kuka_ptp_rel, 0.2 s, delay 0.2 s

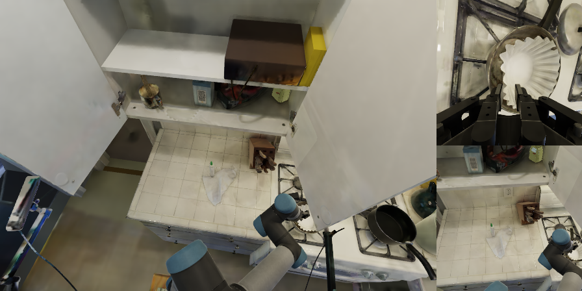R joints -227 -77 111 -148 -105 -60, 466 -394 116, 7 -46 -89, 16 -87 46, 18. Camera 155 -43 1186, 53 8 -84, 15 -99 0

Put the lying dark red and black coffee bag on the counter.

GRIP(18.1)
